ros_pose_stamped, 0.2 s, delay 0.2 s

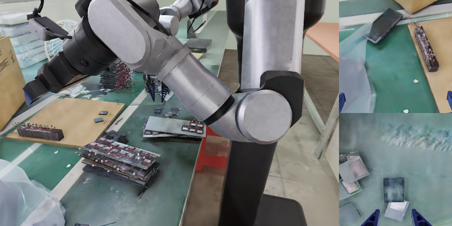R 311 -89 52, 0 15 -99, 100 2 0, 33. L 439 316 245, 81 -11 -57, -14 -99 -1, 103. Camera 50 712 461, 23 -84 -49, -97 -26 0
right_pose: {position: {x: 0.3111, y: -0.0893, z: 0.0519}, orientation: {x: -0.697, y: -0.714, z: -0.053, w: 0.051}}
right_gripper: {position: 0.0333}
left_pose: {position: {x: 0.4387, y: 0.3160, z: 0.2455}, orientation: {x: 0.885, y: -0.064, z: 0.461, w: 0.029}}
left_gripper: {position: 0.1034}

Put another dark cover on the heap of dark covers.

right_pose: {position: {x: 0.3105, y: -0.0895, z: 0.0400}, orientation: {x: -0.693, y: -0.717, z: -0.054, w: 0.045}}
right_gripper: {position: 0.0337}
left_pose: {position: {x: 0.4386, y: 0.3157, z: 0.2455}, orientation: {x: 0.885, y: -0.063, z: 0.461, w: 0.030}}
